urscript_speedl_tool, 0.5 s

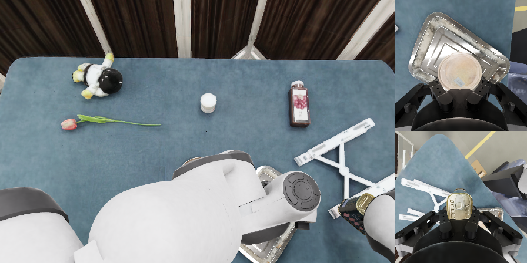R 413 663 62, 0 100 1, -68 1 -73, 51. L 183 802 83, 0 100 0, -13 0 -99, 85. Camera 843, 1 93 38, 100 -1 0

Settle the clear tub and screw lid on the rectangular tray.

speedl(in_tool([0.000, 0.000, 0.000, 0.00, 0.00, 0.00]), a=5) # right
rq_move(223) # right
speedl(in_tool([-0.062, 0.001, -0.085, 0.00, 0.00, 0.00]), a=5) # left
rq_move(0) # left
